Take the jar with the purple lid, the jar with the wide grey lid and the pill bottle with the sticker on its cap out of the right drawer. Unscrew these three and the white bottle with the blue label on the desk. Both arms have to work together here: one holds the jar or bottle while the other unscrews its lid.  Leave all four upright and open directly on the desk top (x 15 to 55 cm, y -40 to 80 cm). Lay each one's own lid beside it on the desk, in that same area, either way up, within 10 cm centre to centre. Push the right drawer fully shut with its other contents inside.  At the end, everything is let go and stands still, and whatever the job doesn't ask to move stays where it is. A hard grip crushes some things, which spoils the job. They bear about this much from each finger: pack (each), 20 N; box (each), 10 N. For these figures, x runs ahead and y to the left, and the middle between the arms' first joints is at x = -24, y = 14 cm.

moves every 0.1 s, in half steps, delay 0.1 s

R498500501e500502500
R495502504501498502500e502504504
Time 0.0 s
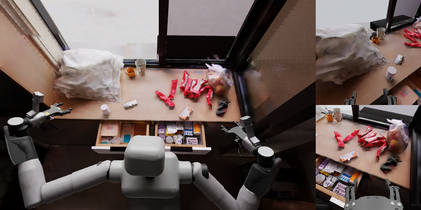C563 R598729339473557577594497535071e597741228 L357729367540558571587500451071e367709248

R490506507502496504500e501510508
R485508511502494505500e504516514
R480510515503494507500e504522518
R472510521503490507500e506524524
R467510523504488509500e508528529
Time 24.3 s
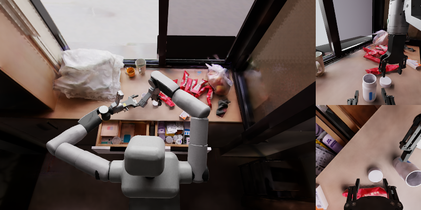C563 R493768395500600500430500572059e546685337 L465765401579526555557500418060e369720303

L500496500
hold
hold
hold
R498500496e500498500
R492502486e503492497
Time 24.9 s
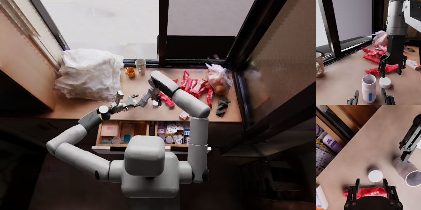C563 R493768394500600500430500572059e546685337 L465764401580526555556500417060e369720303

R483504472500498504500e507482490
R480506459501498506500e511474486
R485508447500500504500e515468480
R485512432500502504500e515462476
R492516423500504504500e518458472
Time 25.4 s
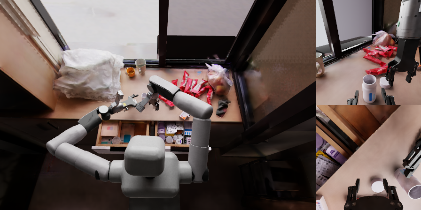C563 R488769385495600499431497572059e548680334 L465764401580525555557500418060e369720303

R501520412499504503500e520456467
R512522407500506500500e520456465
R524524402499508498500e521458462
R535526401498508496500e522458460
R543528404499508494500e520462461
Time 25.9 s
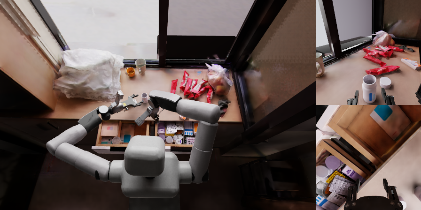C563 R489775362493600499436496576059e553670326 L465764401580525555557500418060e369720303

R550526410501510493500e518466461
R552524416501510493500e518470461
R553520426501508493500e515474465
R548516440501506493500e511480471
R538512457499504494500e508486479
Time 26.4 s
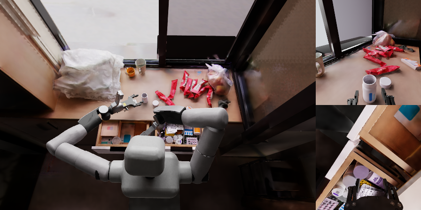C563 R500781341498600500442499582059e557662317 L465764401580525555557500418060e369720303

R524508474e506492489
R509504491e502496495
hold
hold
hold
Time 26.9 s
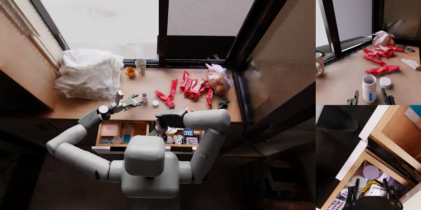C563 R504782336500600499443501582059e558661315 L465764401580525555557500418060e369720303

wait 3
R500510500 L507500490500504500511
R501522502 L511502480500508500511
R502528499e512530532 L513504475501512502507
R504530498e521536537 L514506472499512503500
R498528495 L513506475500510500500
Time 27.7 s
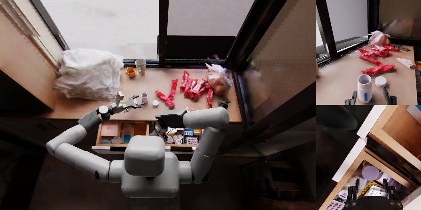C563 R504786337501600500443500582059e558663318 L466764398583526550552500414070e368720302

R498528496 L513506475500510500500
R500528500 L514508472498510501500
R502528499e516536530 L514508472498510501500
R502522499e522540530 L514508472500512500500
R495518493 L514508472500512500500
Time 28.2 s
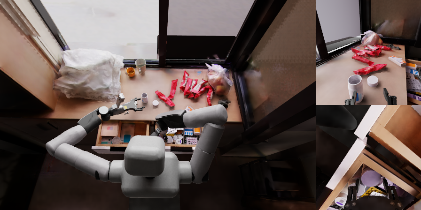C563 R505793337501600500443500582059e560669324 L469764392587525543544500410070e368720302

R497512497 L513510475499510503500
R498510501 L513510475499510503500
R501506502502500499460e519526513 L514508472500512500500
R501504502502500499460e524528514 L514506472500512500500
R496502495499502503460 L515508474498510501500
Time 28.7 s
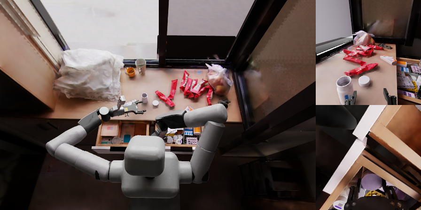C563 R505795337501600501443500582051e563674327 L472765386590525534535501406070e368720302

R498502495498500501460 L515508474498510501500
R498502496498500501460 L516508471500512500500
R498502496e514518507 L516508471500512500500
R499494494e518516505 L516510471498512501500
R498488490 L516510471498512501500
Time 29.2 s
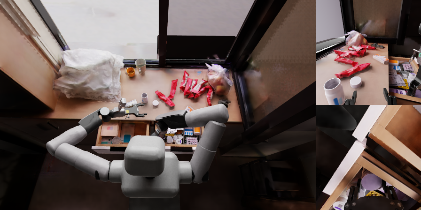C563 R504795337500600500443500582051e565677328 L475766380593525526527501404070e368720302

R495480493 L516508471500510500500
R497472497 L514508472500510500500
R498468501 L516508471498512501500
R500468504 L516508471499512503500
R498468505502504499490e517494488 L514508472501512502500
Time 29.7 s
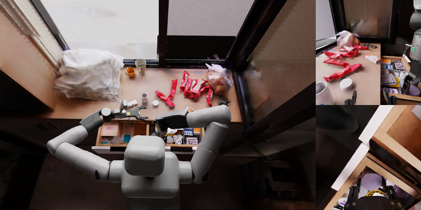C563 R504790335500600499443501582051e568676326 L478767374595525517518500402070e369720303

R498468505e517496488 L516508471500512500500
R496468506 L516506473500512500500
R499468507 L514508472498510501500
R498466505 L514508472498510501500
R498466505501502502490 L515508469498512501500
